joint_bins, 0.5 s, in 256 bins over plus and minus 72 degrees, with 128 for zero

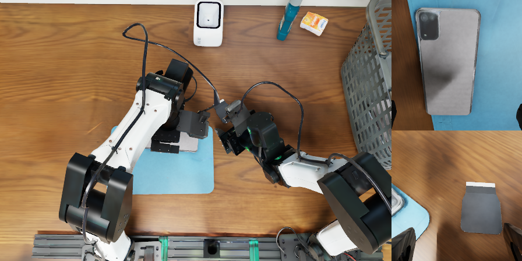R joints 29 99 30 31 -5 -3, 338 -44 45, 64 46 -61, 58 -82 0, 73. L joints -24 106 80 -65 1 74, 305 116 98, -2 1 -100, -99 14 2, 98. Camera 41 60 919, 31 -1 -95, -5 -100 0

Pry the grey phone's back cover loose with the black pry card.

126 130 123 140 130 130 188 128 128 129 128 128 128 254
